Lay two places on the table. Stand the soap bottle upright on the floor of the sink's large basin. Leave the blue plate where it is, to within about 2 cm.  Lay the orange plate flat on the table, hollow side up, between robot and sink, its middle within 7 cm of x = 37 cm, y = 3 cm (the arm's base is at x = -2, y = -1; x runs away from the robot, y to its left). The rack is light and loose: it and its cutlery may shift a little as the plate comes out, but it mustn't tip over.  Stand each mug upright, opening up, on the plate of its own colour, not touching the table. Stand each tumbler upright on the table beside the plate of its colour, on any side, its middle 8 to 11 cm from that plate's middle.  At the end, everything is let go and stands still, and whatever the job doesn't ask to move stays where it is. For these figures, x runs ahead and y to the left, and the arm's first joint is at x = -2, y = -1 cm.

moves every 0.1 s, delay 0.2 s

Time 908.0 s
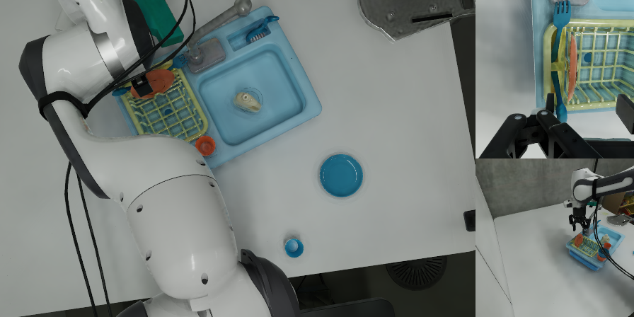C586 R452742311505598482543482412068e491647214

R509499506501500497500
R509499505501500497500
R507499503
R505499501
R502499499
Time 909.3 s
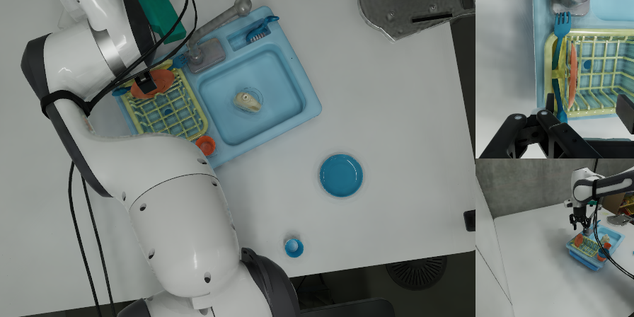C586 R454742312508598483543481412068e491648214

hold
R501511500499500499488
R501521501498500498488
R501520502498500498491
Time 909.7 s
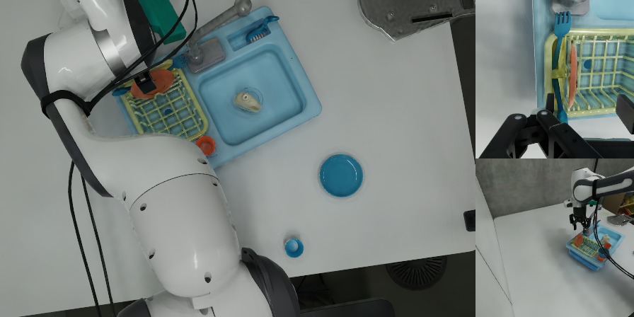C586 R454742312508598483543481412066e491649215

R500524503498500498500
R499523502
R499521502499500498500
R499514502e491523501
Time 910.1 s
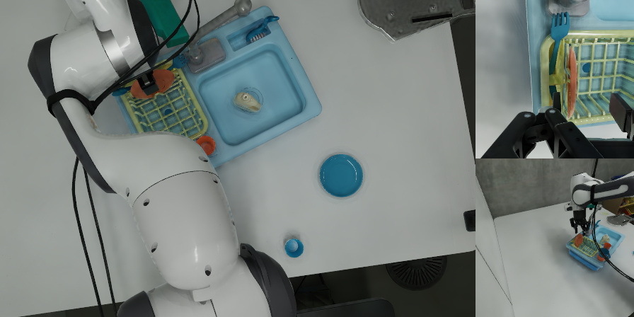C586 R455748311509598480542478412055e490654215

R499511502
R499508502500499498500
R500508501e494513500
R500508501
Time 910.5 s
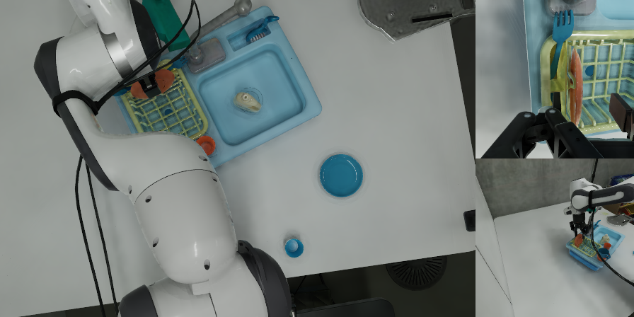C586 R456753311509597478541476412055e489659216

R500509500
R499509500500499499500
R498507501e494510499
R498505502
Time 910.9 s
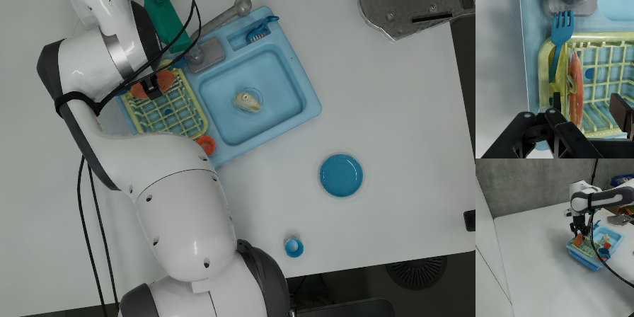C586 R456756310510597477541475412055e489661216

R498502502
R497500502
R497499503
R497499503e495505499
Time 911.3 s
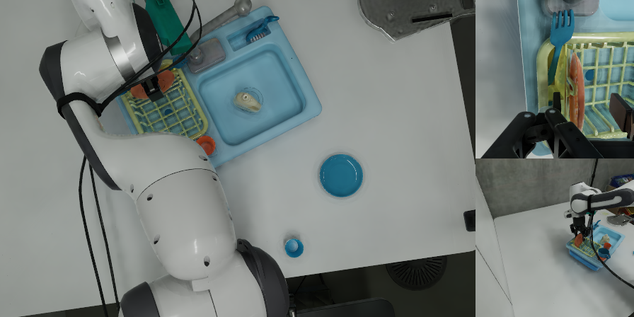C586 R456758309510597476541474412055e489662216

R497500502
R497500501
hold
hold
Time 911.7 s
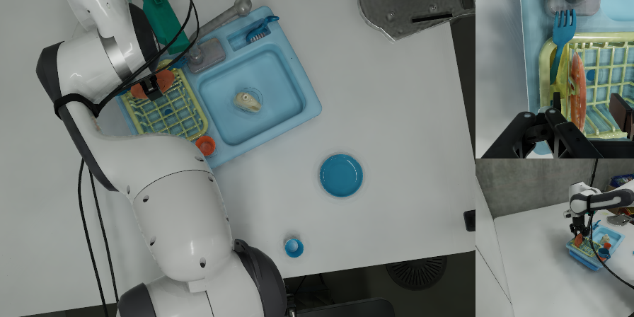C586 R456757310511597477541475412055e488662216

hold
hold
hold
hold
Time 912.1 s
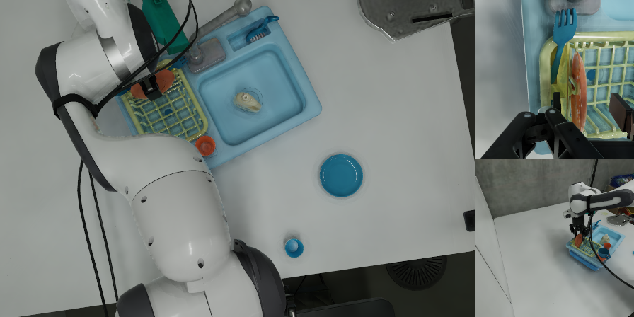C586 R456757310511597477541475412055e488662216

R500501501500499501460
R500501501500499501460
R500501501500499500460
R500500501500500500460
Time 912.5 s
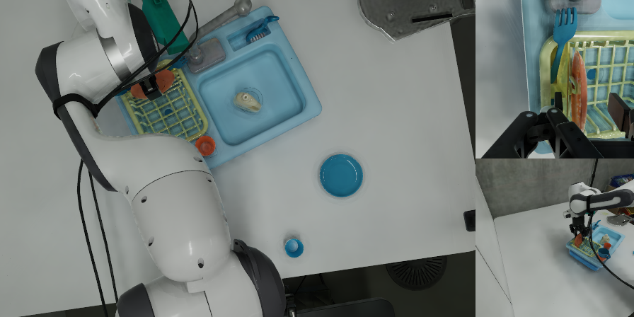C586 R456757310511597477541475413048e488663216

R500500500500500500466
R500500500500500500475
R500500499499500500485
R500500499500500500491
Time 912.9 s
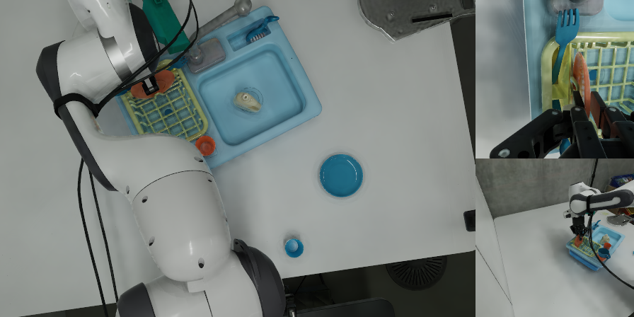C586 R456758310511597477542475413012e488663216

R500500500500500500491
R500500500500500500491
hold
hold
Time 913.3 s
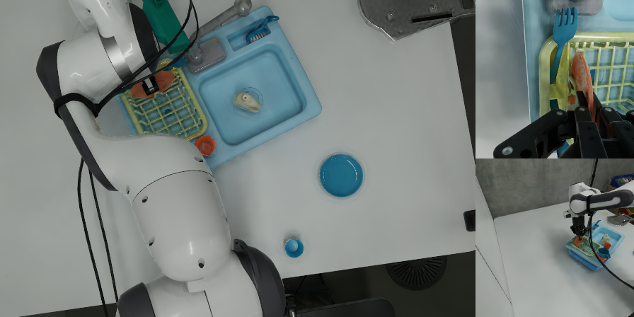C586 R456758310511597477542475413008e488663216

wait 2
R501494497498500499491
R502488495497500499491
R502483494497500499492
R501481494
R502481490
R504479485
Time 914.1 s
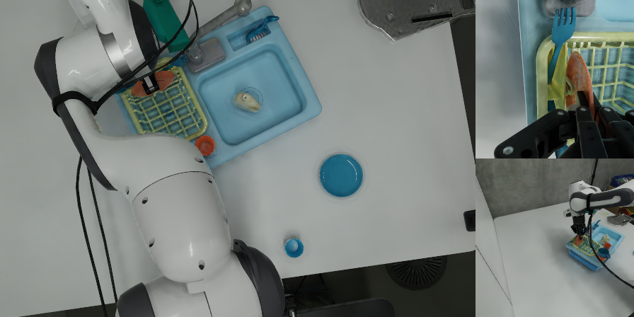C586 R457755310511596476541473413007e488663216

R504474484
R505469484
R505466486
R505466486
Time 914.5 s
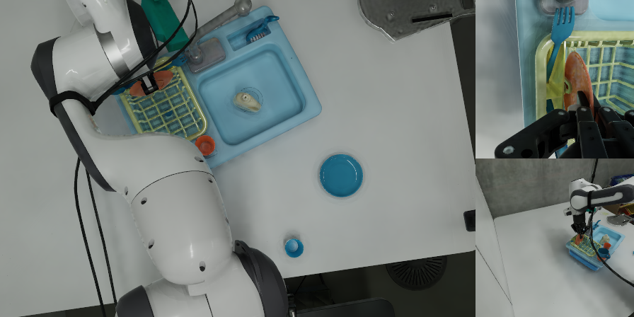C586 R456752309511596476542473413006e488659216

R505467487
R504467487
R504475486
R504482485497502498494
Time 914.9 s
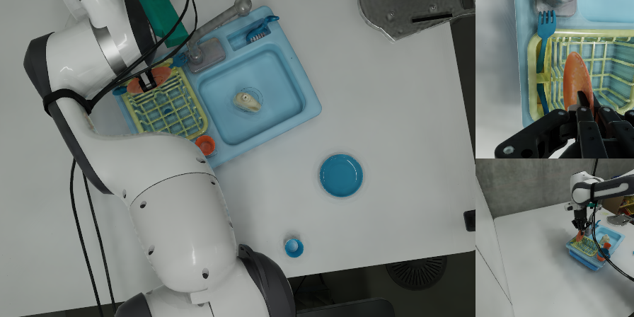C586 R457744309511597477543474413006e490652215

R505489485497502498494
R505493485497502498494
R505493486497502498494
R505493487498502499494
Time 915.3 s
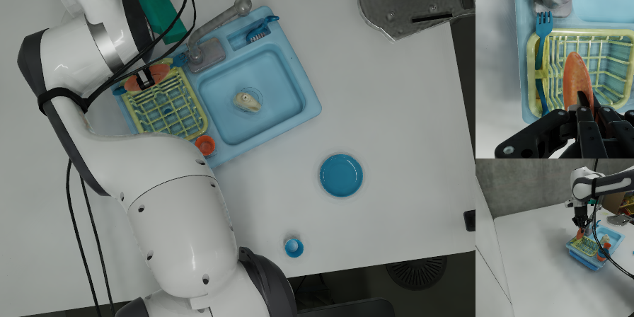C586 R457741309511597477543474413006e490649214

R504493487498502499494
R503496488
R501501489
R500506492
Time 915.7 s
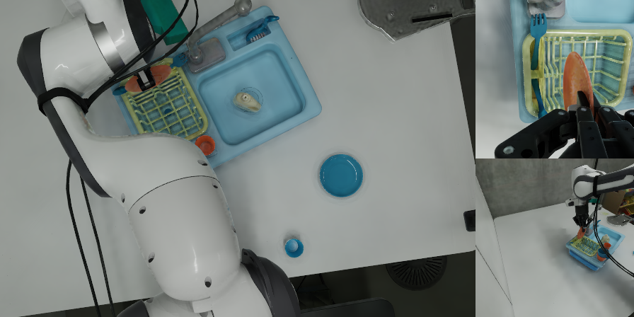C586 R458738308511596476541474413006e491647214

R499507496
R498506500
R498503504
R498501506
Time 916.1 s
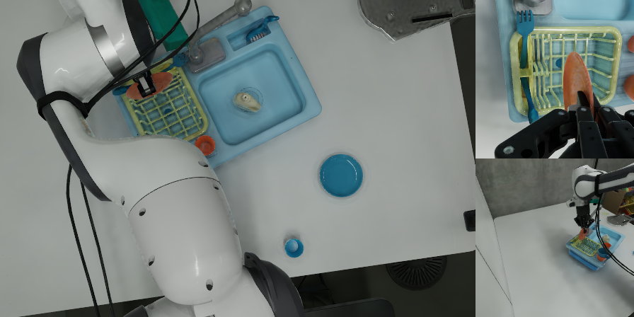C586 R458738304512596474541471413006e492644213

R498501506
R499501506
R499501504
R500501503
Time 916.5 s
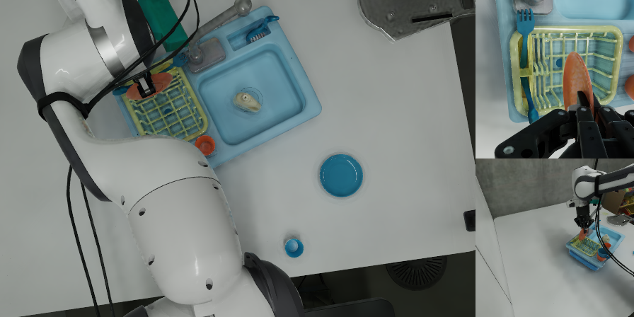C586 R458739304512596474541472413006e492644213

R500501503
R500501502
R500501502
R499501502
R499502501
R500502501
R500502500
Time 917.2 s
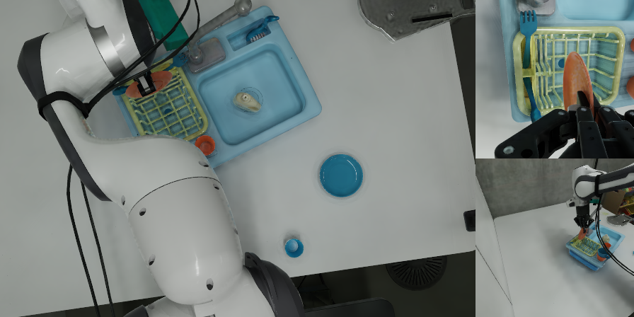C586 R458738305512596475541472413006e492644213

R499502500
hold
hold
hold
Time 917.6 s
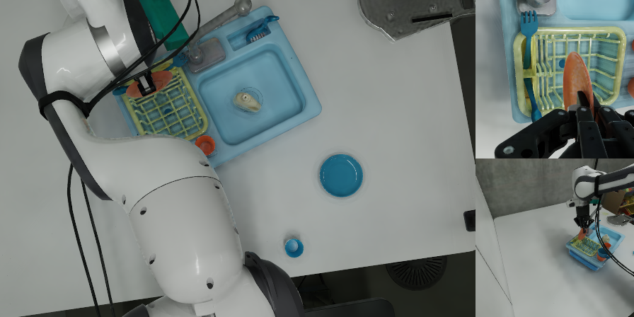C586 R458739305511596475541472413006e492645214

hold
hold
hold
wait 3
R502499500
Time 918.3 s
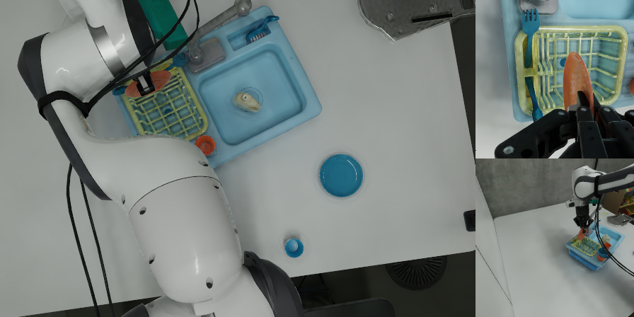C586 R457739305511596475541473413006e492645213

R503479496501502498494
R504459493503504497494
R507455483507510495494
R511457472510516492494
R515470462512520490494
R520484456514522489494
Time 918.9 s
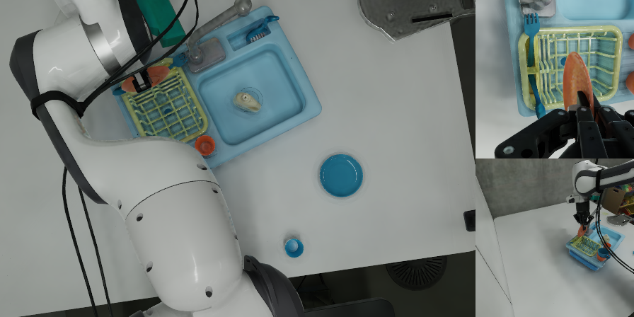C586 R457732306511597478537476410006e492640212

R525493452515522489494
R528497451515522488494
R528497451516522488494
R527495452517522488494
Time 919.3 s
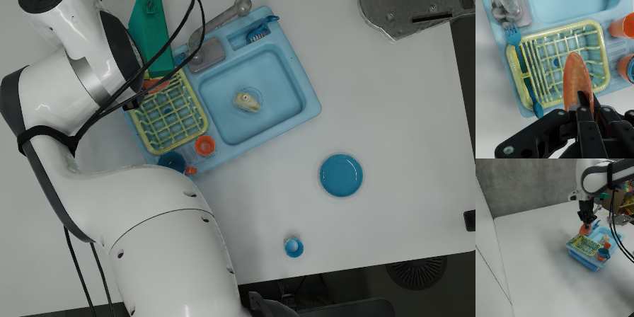C586 R457727299515598487516484402006e493624204

R525494453517522488494
R524493453518522489494
R523493455518522489494
R523493455518521489494
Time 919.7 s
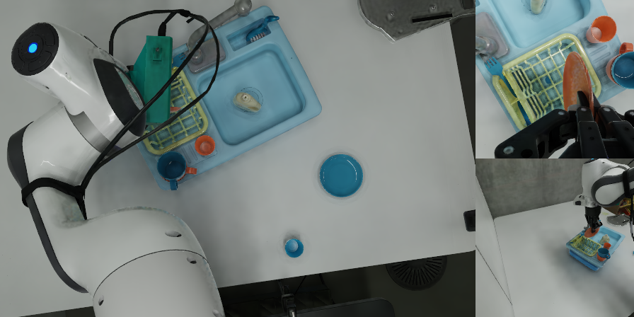C586 R461727289524597495493497400006e493612195

R522493456518521490494
R521493457518521490494
R521493458518521491494
R520493459518521491494
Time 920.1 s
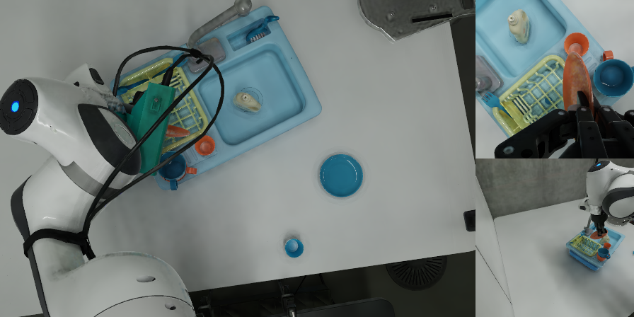C586 R465726279535594503472513405006e492605186

R520494459518521491494
R520494459518521491494
R521494459518521491494
R522492458518521490494
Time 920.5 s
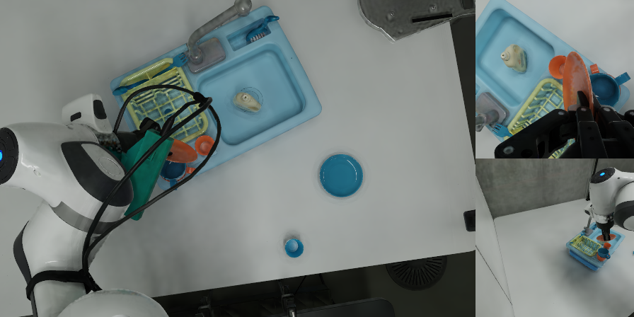C586 R468726270545589508455530416006e490601180

R522491458517521490494
R522491458517521490494
R522491459517521490494
R522491460517520489494
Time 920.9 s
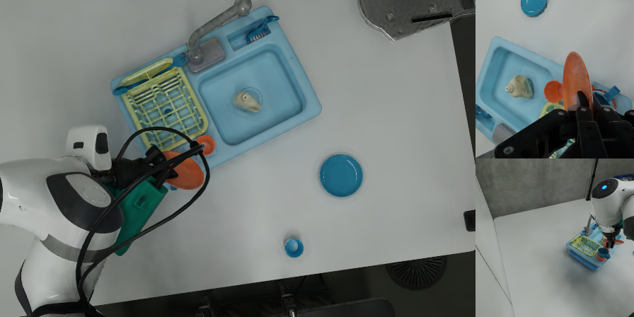C586 R471726261554583510442546433006e489598175

R523491460518520489494
R522492461518520489494
R522493461518520489494
R522493462517520490494
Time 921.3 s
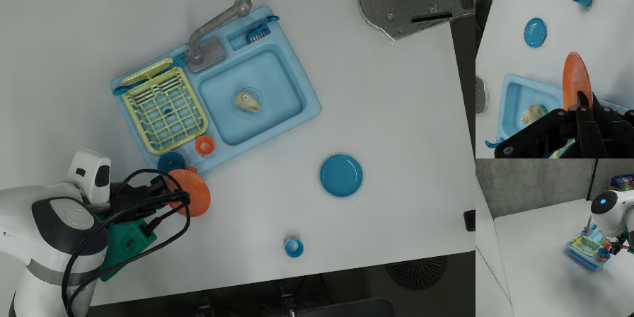C586 R474725251564576509435560454006e487597172

R522503463517520490494
R522512462517520490494
R519527467514517491494
R516539473511513493494
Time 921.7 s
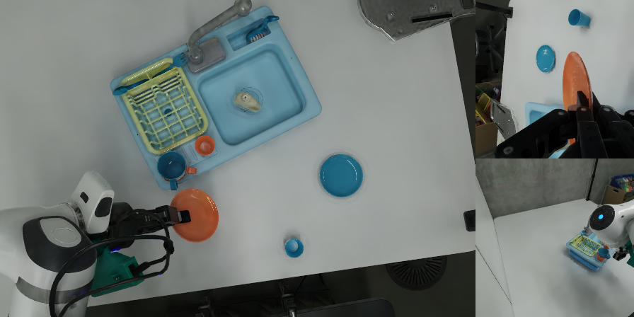C586 R477725241573568505434572478006e485598171

R514544479508510494494
R512548486506507495494
R508551493504504497494
R505549498504502499494
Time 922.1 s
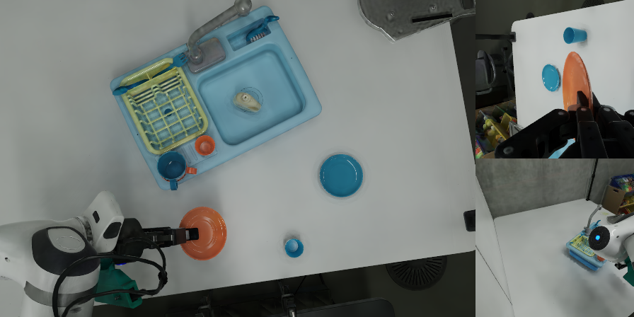C586 R480735234578563501437578494006e481601175

R504551501503500499494
R503551502503499499494
R503550502
R502551502
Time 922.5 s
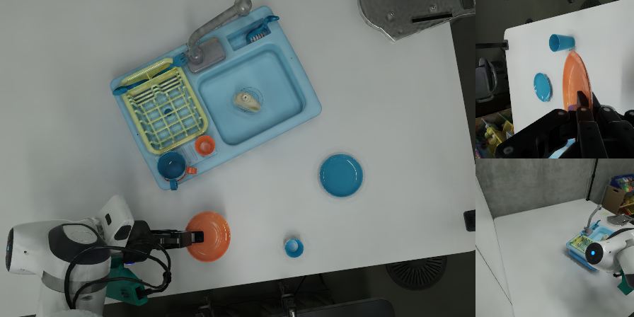C586 R482748232579562499438579498006e476608183

R502551501
R502548501
R502537501
R502532502
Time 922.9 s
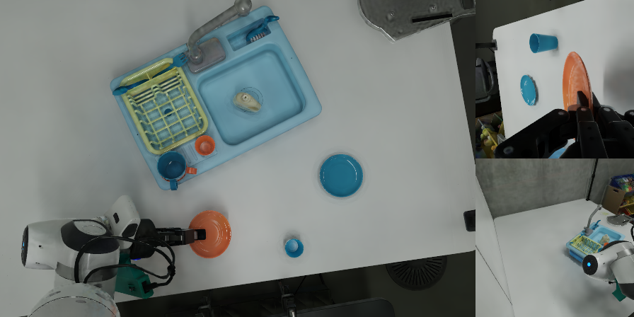C586 R482762232579561500439579498006e471617189

R502527502
R502524502
R502521500
R503519500
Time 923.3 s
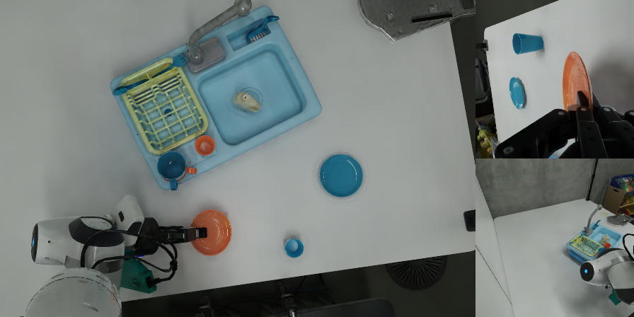C586 R482771232579561499439579498006e468624193

R503516499
R503514499
R502513499
R502513499
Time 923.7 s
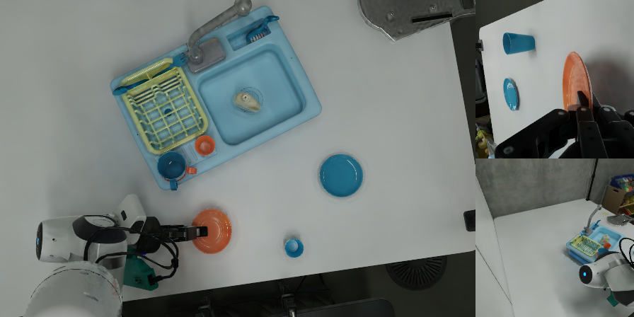C586 R482776233579561499439579498006e467628195

R502512499
R503510499
R503507499
R503504499
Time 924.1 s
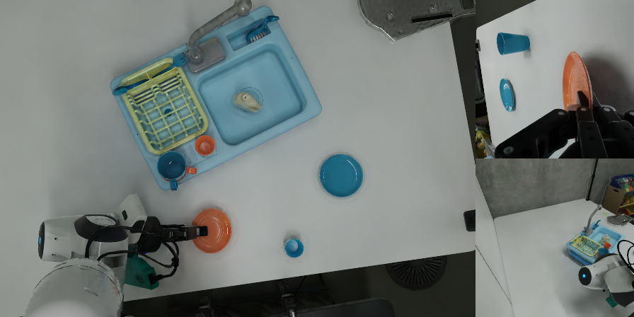C586 R481779233579561499439579498006e466630196

R503503499
R503502499
R503502497
R503501496
